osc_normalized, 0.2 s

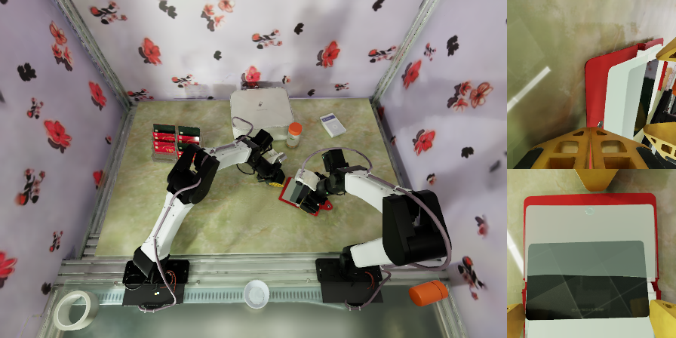R 253 -202 30, 17 39 -91, 89 -45 -2, 84. L 306 -115 14, -35 -70 -62, -27 -55 79, 0. Camera -113 -2 851, 50 -1 -86, -1 -100 0

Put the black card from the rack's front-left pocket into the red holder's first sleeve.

[0.001, -0.002, 0.001, 0.000, 0.000, 0.000, -0.67, 0.000, 0.000, 0.000, 0.000, 0.000, 0.000, 1.00]
